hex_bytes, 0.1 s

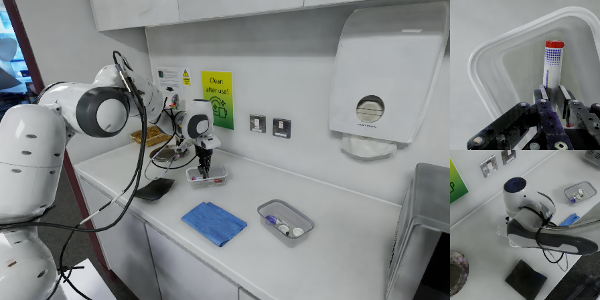R -106 549 908, -1 100 -2, 20 3 98, 17. Camera 574, -2 42 91, 100 4 0

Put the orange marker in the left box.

800800800800800800FFF
